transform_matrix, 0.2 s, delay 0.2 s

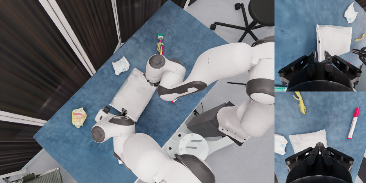R 468 -87 80, 0 0 -100, -100 -2 0, 1. L 463 165 77, 5 -42 -91, 13 -90 42, 33. Camera 303 217 1210, 17 -18 -97, -74 -67 0
right matrix: 0.022 -1.000 -0.002 0.468 -1.000 -0.022 0.001 -0.087 -0.001 0.002 -1.000 0.080; gripper: 0.001
left matrix: 0.991 0.126 0.053 0.463 0.137 -0.899 -0.417 0.165 -0.004 0.420 -0.907 0.077; gripper: 0.033

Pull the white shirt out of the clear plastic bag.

right matrix: 0.022 -1.000 -0.002 0.469 -1.000 -0.022 0.001 -0.087 -0.001 0.002 -1.000 0.078; gripper: 0.000
left matrix: 0.991 0.126 0.054 0.463 0.137 -0.899 -0.417 0.158 -0.003 0.420 -0.907 0.062
